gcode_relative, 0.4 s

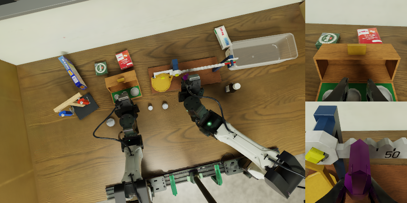R 457 -38 177, 90 -3 -44, -4 -100 0, 24. L 458 247 120, 93 6 -37, 6 -100 0, 17. Camera 330 135 935, 9 -1 -100, -22 -97 -1

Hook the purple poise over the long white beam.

T1 G91 G1 X10.2 Y0.0 Z-0.3 A0.0 B0.1 C-0.6 S0.0
T2 G91 G1 X0.0 Y0.0 Z0.0 A0.0 B0.0 C0.0 S16.8
